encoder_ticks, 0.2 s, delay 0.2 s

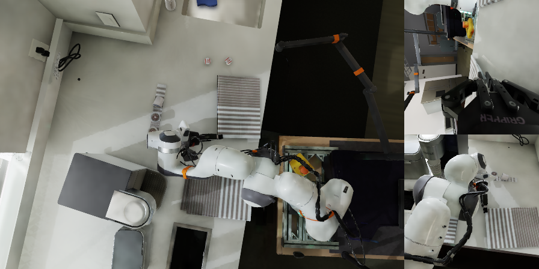R joints -26 59 12 -63 -35 57 68, 429 -285 50, -93 -11 -36, 36 4 -93, 14. Camera 508 -186 1429, 0 -8 -100, -100 -4 0
1750,2715,2185,1327,1646,2693,2822,14

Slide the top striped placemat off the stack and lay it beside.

1706,2665,2211,1240,1677,2801,2870,34
